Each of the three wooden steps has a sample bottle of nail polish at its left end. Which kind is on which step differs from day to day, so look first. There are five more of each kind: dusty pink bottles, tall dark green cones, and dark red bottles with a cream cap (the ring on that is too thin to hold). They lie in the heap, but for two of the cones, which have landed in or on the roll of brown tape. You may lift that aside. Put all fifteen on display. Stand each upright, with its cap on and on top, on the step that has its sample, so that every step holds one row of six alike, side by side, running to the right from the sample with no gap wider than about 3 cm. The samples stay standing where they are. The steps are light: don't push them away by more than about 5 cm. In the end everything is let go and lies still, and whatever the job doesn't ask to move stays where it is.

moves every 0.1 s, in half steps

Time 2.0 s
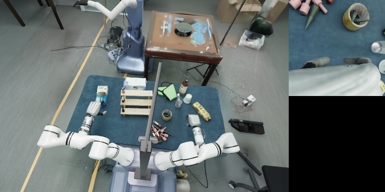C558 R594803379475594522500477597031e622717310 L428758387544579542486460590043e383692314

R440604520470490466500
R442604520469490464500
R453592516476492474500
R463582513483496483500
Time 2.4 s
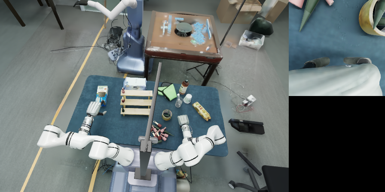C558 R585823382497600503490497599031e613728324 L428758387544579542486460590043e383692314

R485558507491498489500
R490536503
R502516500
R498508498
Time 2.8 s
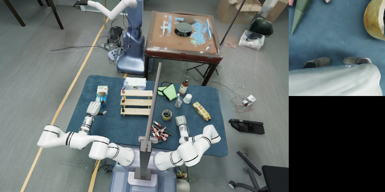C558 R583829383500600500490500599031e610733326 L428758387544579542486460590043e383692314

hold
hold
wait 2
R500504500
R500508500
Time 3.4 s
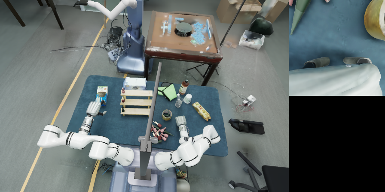C558 R583830383500600500490500599031e609734326 L428758387544579542486460590043e383692314

R500508500
R500508498
R500506500
R500506500
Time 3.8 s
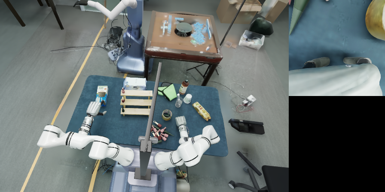C558 R583831383500600500490500599031e609735326 L428758387544579542486460590043e383692314

R500506500
R500506500
R498506500
R498506500
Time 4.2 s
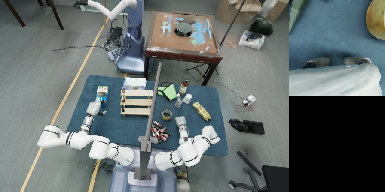C558 R583832383500600500490500599031e609735326 L428758387544579542486460590043e383692314

R498506500
R500500500
hold
R500498498
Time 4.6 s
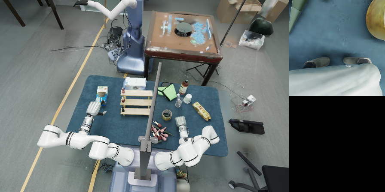C558 R583832383500600500490500599031e609736326 L428758387544579542486460590043e383692314

hold
hold
hold
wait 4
R498488500
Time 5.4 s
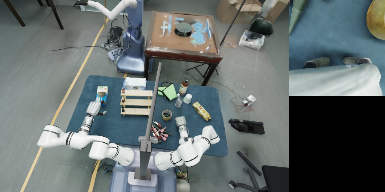C558 R583832382500600500490500599031e609734326 L428758387544579542486460590043e383692314

R498476502
R488448527504496500500
R476426548504492498500
R450418576506488500500
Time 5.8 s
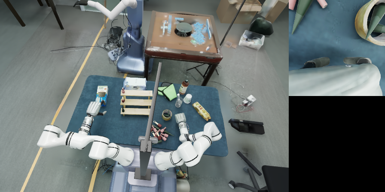C558 R580822388501600501486499599031e609727331 L428758387544579542486460590043e383692314

R429424591504484502500
R413438596504480502500
R405446595502480502500
R411474588498484502500
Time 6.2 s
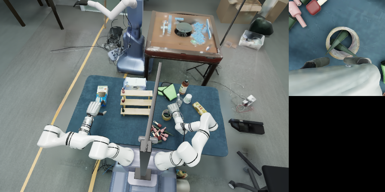C558 R564810406500600502473498596031e601718341 L428758387544579542486460590043e383692314

R421490584498484500500
R450514548496490500500
R474524522
R494520506
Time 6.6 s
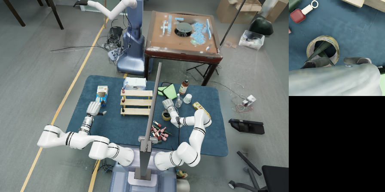C558 R555812415500600500468500595031e594717347 L428758387544579542486460590043e383692314

R498508502
hold
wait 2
R498514502
R498528502
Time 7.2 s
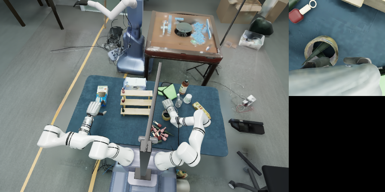C558 R555814416500600500468500595031e593720347 L428758387544579542486460590043e383692314

R500544498
R502550498
R502538498
R500524498
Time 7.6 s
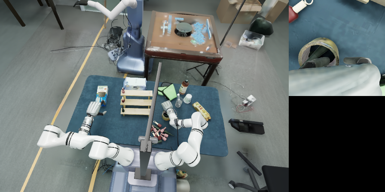C558 R555822416500600500468500595031e592726346 L428758387544579542486460590043e383692314

R502510500500500500471
R502504498500500500471
R502500500500500500495
hold
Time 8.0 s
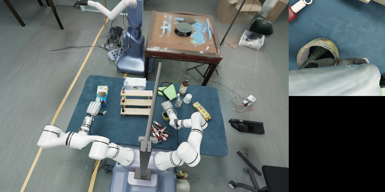C558 R554823415500600500468500595006e592726346 L428758387544579542486460590043e383692314

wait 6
R502492500
R500484500
R498462500
R496444502
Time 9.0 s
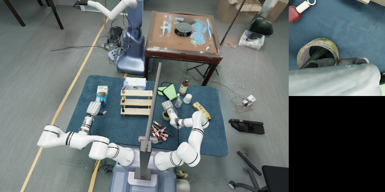C558 R555818415500600499468501595006e593722346 L428758387544579542486460590043e383692314

R498424506
R496414504
R498410500
R502412496
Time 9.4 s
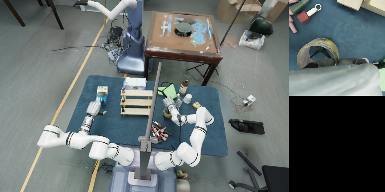C558 R556802415500600499468501595006e596708346 L428758387544579542486460590043e383692314

R528432480502498504498
R549452466501496510498
R568484453497496508498
R572498455498498504498
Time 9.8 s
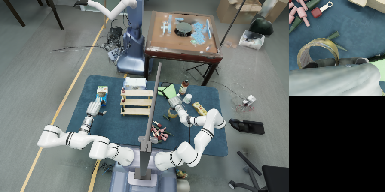C558 R566795408495600499466499594006e606700337 L428758387544579542486460590043e383692314

R567516457
R567528461
R565538465
R569540469502502496498
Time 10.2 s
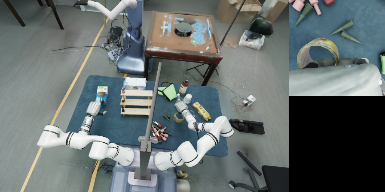C558 R580800400495600499466499594006e615704326 L428758387544579542486460590043e383692314

R565546469502502494498
R561550468
R561552468500502494498
R561554468501502492498
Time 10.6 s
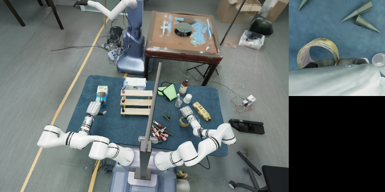C558 R592810394498600500468500595006e619711319 L428758387544579542486460590043e383692314

R546554475
R540554479
R519546489
R506538496
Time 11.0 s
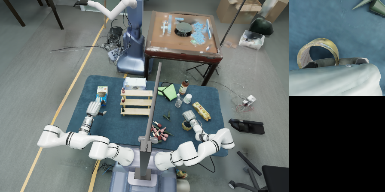C558 R599820391500600500468500595006e620719315 L428758387544579542486460590043e383692314

R496524502
R498516500
R498506502
hold
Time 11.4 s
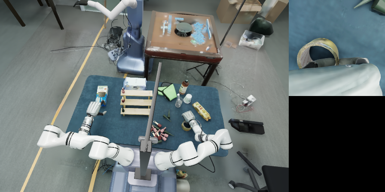C558 R599823391500600500468500595006e620721315 L428758387544579542486460590043e383692314

hold
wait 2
R498500500500500498527
R498500500500500498527
R496500500500500502517
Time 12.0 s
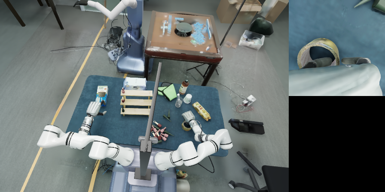C558 R599823390500600500468500595022e620722315 L428758387544579542486460590043e383692314

R496498502500498500505
hold
hold
hold
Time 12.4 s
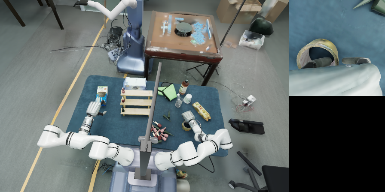C558 R598823391500600500468500595023e620721315 L428758387544579542486460590043e383692314

R500488500 L508508501500500500493
R500478500 L516518503500500502494
R502444494505506508500 L542544505496508506500
R503416488511510515500 L564564507493514510500
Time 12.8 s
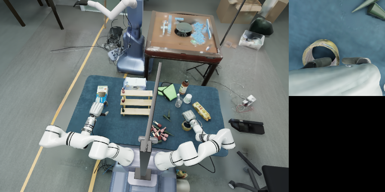C558 R598815390497600502470497595023e621716312 L433764387542582540490461591037e383697317

R514396473522520534505 L592576503491526519500
R515392461528530550505 L606580500488536525500
R524392450530532550500 L621572491486542523500
R520388451532530551500 L621566485488542521500
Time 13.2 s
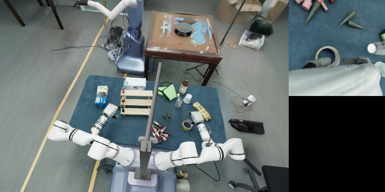C558 R600794382464590524495473596025e625709297 L454779387535591524520468593037e385706328

R520398453529526546500 L626556475491542519500
R521408455525522540500 L629550470491542517500
R514436469516512521500 L629546464491540513500
R511462481508506507500 L629544462493538514500
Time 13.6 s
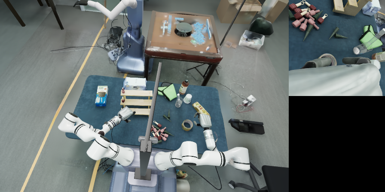C558 R604779374449576541515461591025e625705286 L480790381527596510549477584037e394713342

R503482492 L628546457493536514500
R502492496 L626546453493536512500
L622550451493536510500
L620552451495536510500
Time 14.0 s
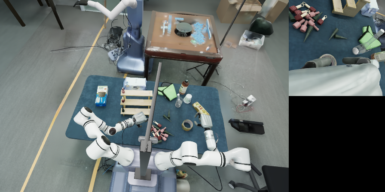C558 R604777373449575542516461591025e625704285 L504800372520598500571485569037e411721356

L618558451497536512500
L616564449495538512500
L600566453495532508500
L583564460498524506500
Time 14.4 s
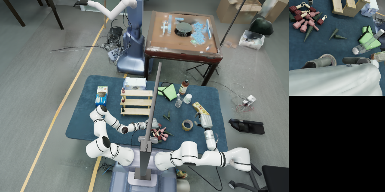C558 R604777373449575542516460590025e625704285 L526813363512599494585492552037e430727363

L550550474500514504500
L527532484500508502500
L508516499
L504504498
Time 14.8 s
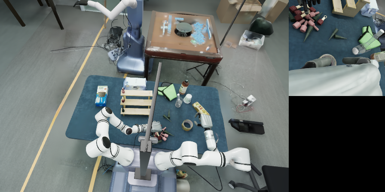C558 R604777373449575542516460590025e625704285 L531818360511599493588494547037e437732362

hold
hold
L504512502500498498500
L506522504500494496500
L504532502500498500500
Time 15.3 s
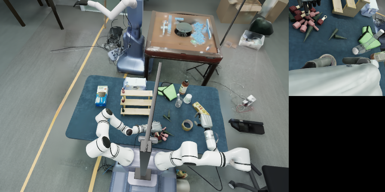C558 R604777373449575542516460590025e625704285 L532821360512599493587493549037e437735361

L504536502500504502500
L502528502
L502518500
L502508500502500500466
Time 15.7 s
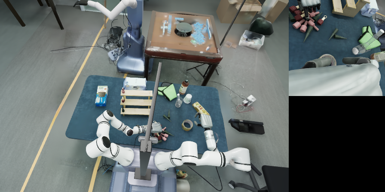C558 R604777373449575542516460590025e625704285 L532826361511599494588493547024e438738359

L500504500502500500466
L498502500500500500492
L498502498498500500493
L498500500500500500493
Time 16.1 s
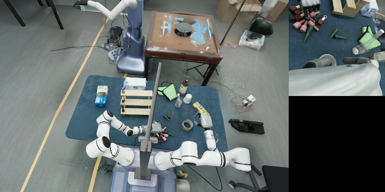C558 R604777373449575542516460590025e625704285 L532826361511599494588493547012e438738359

L498500502500500500493
hold
hold
hold
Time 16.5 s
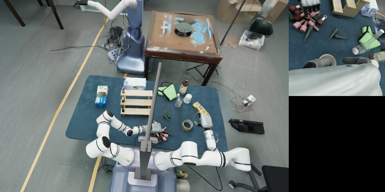C558 R604777373449575542516460590025e625704285 L532826361511599493588493547012e438738359

hold
L500490500
L500480500
L487454517506500500493
L471436536512500501493
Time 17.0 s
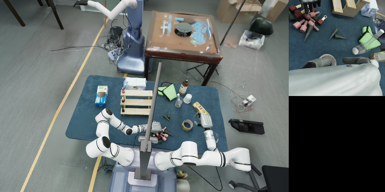C558 R604777373449575542516460590025e625704285 L530820363510599496588493546012e436733361

L445434566524498506493
L428438581533498509493
L419444590537498511493
L417446590537498513493
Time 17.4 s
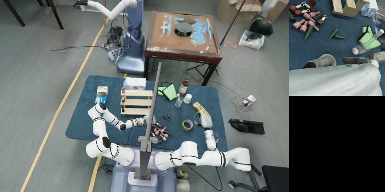C558 R604777373449575542516460590025e625704285 L515808379503598520589488545012e428719364

L415450588537496517493
L413450588537496519493
L413452588534494523493
L413452590534494525493
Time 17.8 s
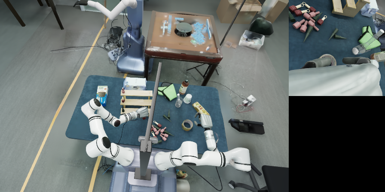C558 R604777373449575542516460590025e625704285 L497798397488589545589490544012e423706364

L415454588532492526493
L413458590534492531493
L415462590531492534493
L413468592529490538493
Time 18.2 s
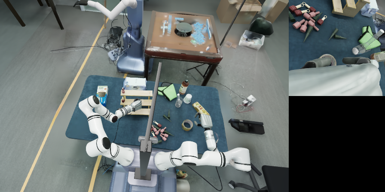C558 R604777373449575542516460590025e625704285 L479791416466570562588500547012e424697363

L421478586525490536493
L432490575520490534493
L456508549512494523493
L476520528505496512493
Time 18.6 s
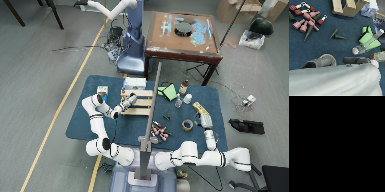C558 R604777373449575542516460590025e625704285 L467789429450554568584511553012e429695365

L491522511
L496516504
L500510498
hold
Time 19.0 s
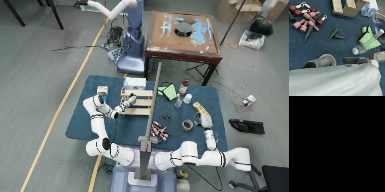C558 R604777373449575542516460590025e625704285 L466792430449553568584513553012e429698365

hold
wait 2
L500502498
L500506498
L500508498
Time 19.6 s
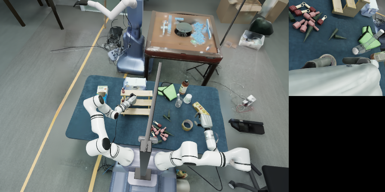C558 R604777373449575542516460590025e625704285 L466793430449553568584512553012e429698365

L500506498
L498506498
L500500500
hold
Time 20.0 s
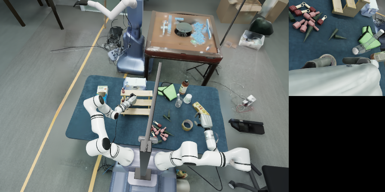C558 R604777373449575542516460590025e625704285 L466793430449552568584512553012e430699365

hold
hold
hold
L500500500500500500518
L500500500500500500518
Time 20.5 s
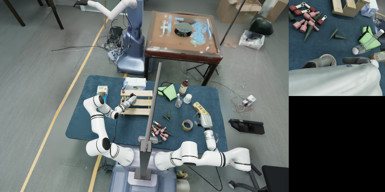C558 R604777373449575542516460590025e625704285 L466793430449552568584512553015e430698365

L500500500500500500512
hold
hold
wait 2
L504492494
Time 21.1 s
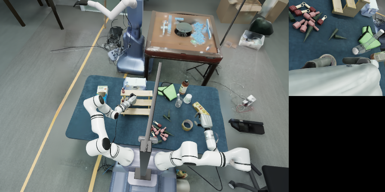C558 R604777373449575542516460590025e625704285 L466793430449553568584513553020e430698365

L507484488
L530476472496498494500
L551476460493496489500
L584504450480490478506
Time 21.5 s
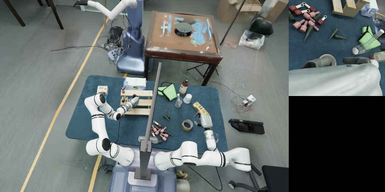C558 R604777373449575542516460590025e625704285 L474790423450559564583510555021e433695366

L596534447470484470506
L605554442464484467505
L603560444464484469500
L603556444466484469500
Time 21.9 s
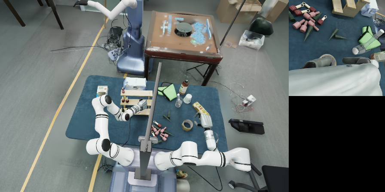C558 R604777373449575542516460590025e625704285 L494800412460582541578506563023e442700367

L603556440466484469500
L603552440464482471500
L605550440464482471500
L607548438464482471500
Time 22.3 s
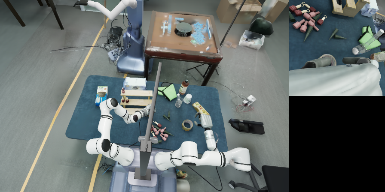C558 R604777373449575542516460590025e625704285 L515810400476596514570507571023e450710367

L603550438462482473500
L590552447468484477500
L576554454475486482500
L544544469485492489500
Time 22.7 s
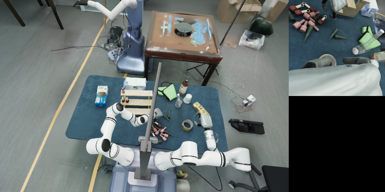C558 R604777373449575542516460590025e625704285 L532820390490599492564512576023e457721365

L519532483492498495500
L504514500
L502504498
hold
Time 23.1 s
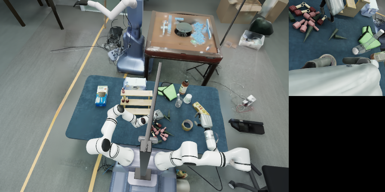C558 R604777373449575542516460590026e625704285 L533823389492599490563513576023e458725364

hold
L500512500
L500524498
L498534496
L498536494
